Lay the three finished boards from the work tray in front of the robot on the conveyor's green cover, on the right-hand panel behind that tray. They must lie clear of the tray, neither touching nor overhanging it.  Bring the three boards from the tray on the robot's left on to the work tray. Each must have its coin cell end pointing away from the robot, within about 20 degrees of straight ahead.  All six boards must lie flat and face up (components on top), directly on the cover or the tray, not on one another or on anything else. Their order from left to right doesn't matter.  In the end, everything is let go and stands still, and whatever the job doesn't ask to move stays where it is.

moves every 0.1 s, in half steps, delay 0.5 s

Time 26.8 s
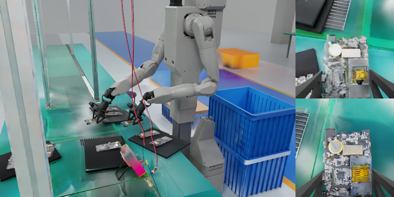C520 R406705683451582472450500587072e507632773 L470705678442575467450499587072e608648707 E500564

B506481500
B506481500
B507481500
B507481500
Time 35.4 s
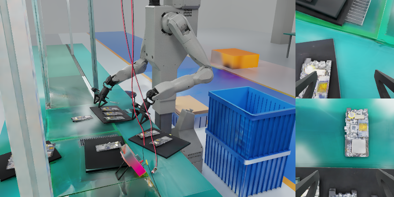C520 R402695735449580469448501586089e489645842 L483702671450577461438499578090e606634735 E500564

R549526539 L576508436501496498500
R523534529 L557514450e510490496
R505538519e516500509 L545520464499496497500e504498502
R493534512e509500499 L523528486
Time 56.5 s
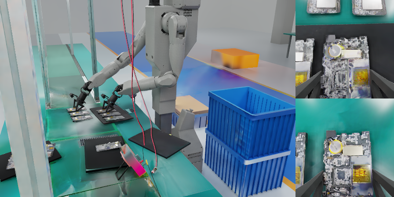C520 R347719770450582474454500589072e454629843 L410718761442575468453501588072e545648762 E500564

R499500502502500501519 L501504498500500500519
R499500502502500501520 L501504498500500500519
R499482502501500498513 L502486494498500499513
R500466500 L506468491
R500438504 L505432487
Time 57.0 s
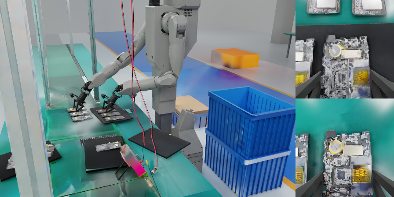C520 R347719769450582473453500589072e454629843 L410718761442575468453501588072e545648762 E500564

R499422523 L508410486
R507420537 L515412467
R520432541 L522426451
R534458538 L528450442e537502493
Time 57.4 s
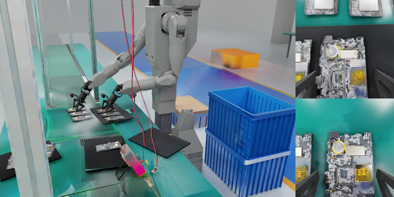C520 R348716767451583473453500588089e454629844 L410716761441575469454500589090e546648762 E500564

R539472533 L528464447e533502498
R527482528 L523478470
R517488526 L513482488
R505496524e494494530 L507490492
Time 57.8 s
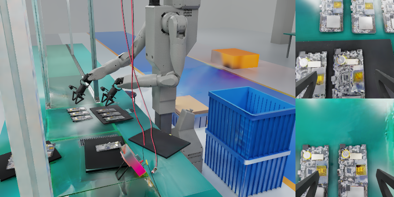C520 R349698766449582472453501588089e456631851 L411700757441575469454500589090e550648761 E500564

R496502520e488490525 L504496495
R489500522 L504500500
R484494519 L504500501
R488498519
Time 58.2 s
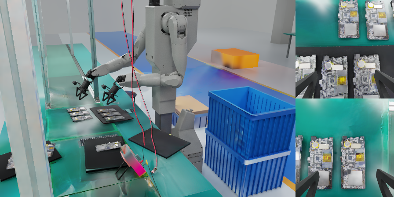C520 R356692768450582472452501588089e461634858 L415694747442574467453501588090e555649759 E500564

R491502518
R492502514
R495500507
hold
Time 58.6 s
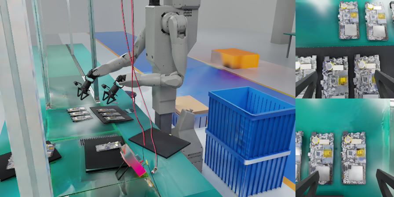C520 R358693770451583472452502588089e460633861 L415693746441574468453501588090e555649758 E500564

hold
hold
hold
hold
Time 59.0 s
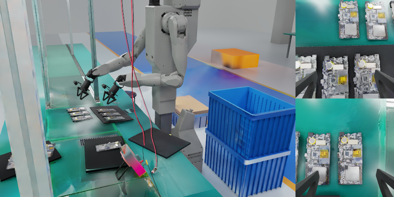C520 R357692771451583473453501588089e460633862 L416693747441575468453501588090e556649758 E500564

hold
hold
hold
hold
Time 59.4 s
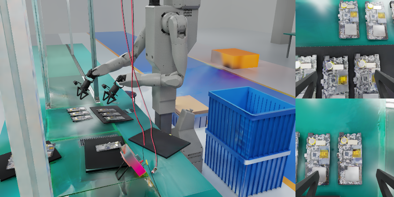C520 R357692771451583473453501588089e460633862 L416693747441574468453501588090e556649758 E500564

hold
hold
hold
hold
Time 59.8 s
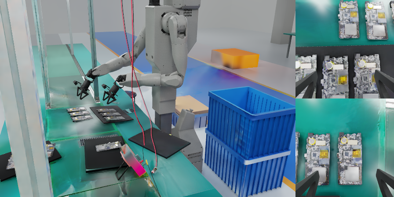C520 R357692771451583473453501588089e460633862 L416693747441575468453501588090e556649758 E500564

done
